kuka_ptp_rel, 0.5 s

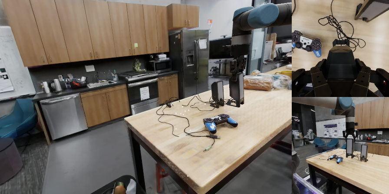R joints -205 -91 97 -97 -90 -44, 494 -86 221, 1 0 -100, 31 -95 0, 57. Camera -13 577 383, 91 -30 -30, -35 -93 -10

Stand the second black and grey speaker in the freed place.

PTP_REL {A1 3.31, A2 0.06, A3 -1.21, A4 0.89, A5 -0.02, A6 -4.39}
GRIP(17.3)
